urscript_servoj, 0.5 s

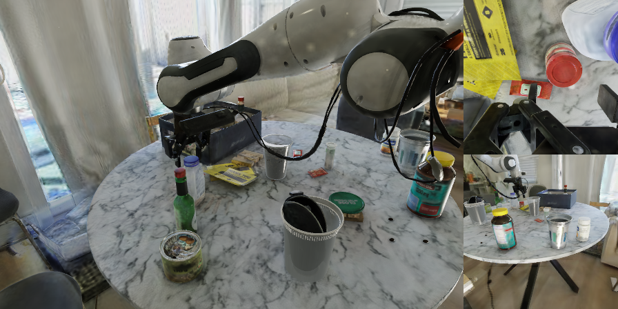R joints 13 62 -5 -50 3 121 7, 817 142 91, 14 0 -99, -3 100 -1, 68. Camera 122 503 499, 72 -53 -45, -61 -79 -3
servoj([0.2198, 1.0904, -0.0819, -0.8745, 0.0546, 2.1141, 0.1194])
rq_move(59)

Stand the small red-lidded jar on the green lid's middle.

servoj([0.2162, 1.1303, -0.0763, -0.9000, 0.0674, 2.1924, 0.1127])
rq_move(60)
